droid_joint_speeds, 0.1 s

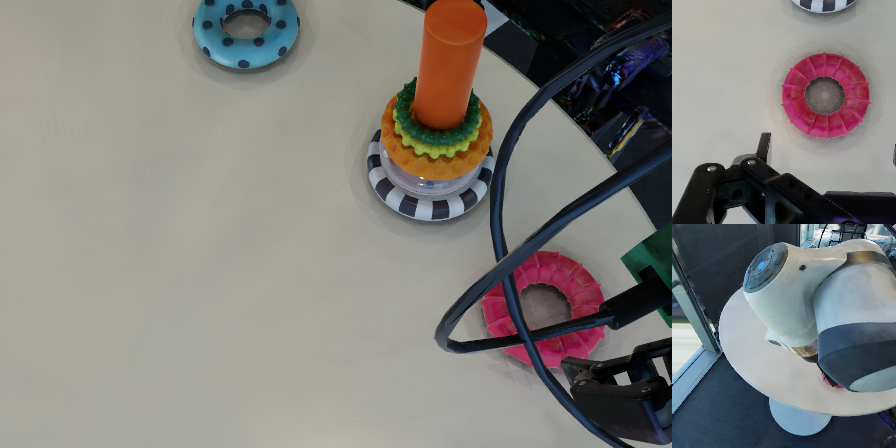R joints 19 27 22 -111 -32 111 -20, 456 271 93, -4 -48 -88, -99 16 -5, 88. Camera 703 267 575, -30 -33 -89, -75 66 0

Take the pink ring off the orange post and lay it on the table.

[0.02, -0.01, -0.01, -0.03, 0.00, 0.02, 0.00, 0.00]
